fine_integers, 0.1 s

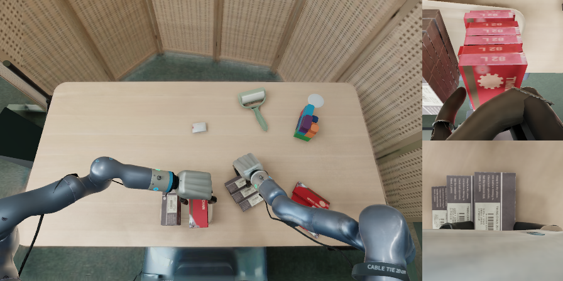R 397 -143 22, -41 16 -90, 83 48 -29, 46, tips -19 94 119, -37 131 137, -41 83 88, -49 72 69, -62 80 53. L 302 18 144, -50 -2 -86, 4 -100 0, 62, tips 16 82 127, 31 133 140, 31 77 82, 45 70 68, 61 81 61. Camera 223 -27 897, 36 1 -93, 2 -100 0
39702,-14283,2195,-14071,-22941,1140,4636,-1868,9351,11940,-3659,13102,13738,-4072,8312,8766,-4908,7241,6853,-6218,8024,5290,30181,1832,14382,30197,564,-8159,6198,1646,8197,12715,3137,13284,14034,3088,7700,8202,4501,6950,6824,6098,8065,6055

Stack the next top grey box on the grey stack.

39684,-14299,2189,-14065,-22931,1112,2794,-1869,9349,11942,-3659,13104,13738,-4071,8312,8764,-4905,7241,6847,-6216,8025,5285,30184,1836,14378,30200,564,-8157,6927,1633,8265,12658,3140,13240,14032,3087,7700,8199,4500,6951,6823,6098,8065,6054
